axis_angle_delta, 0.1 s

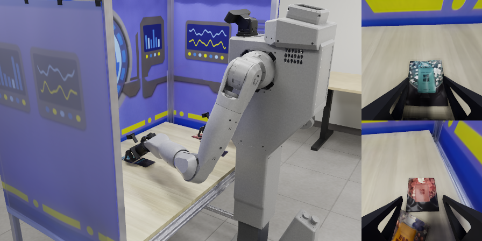R 507 -317 33, 76 -11 -64, -13 -99 1, 89. L 672 169 14, 76 1 -65, 2 -100 1, 74. Camera -612 1464 884, 55 -76 -34, -81 -59 0

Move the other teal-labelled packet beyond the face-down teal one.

right position: 0.0 0.2 -0.1; rotation: 0.16 0.09 0.98 0.8; gripper: 9.0
left position: 0.2 0.2 0.2; rotation: 0.72 -0.47 0.52 0.8; gripper: 7.0
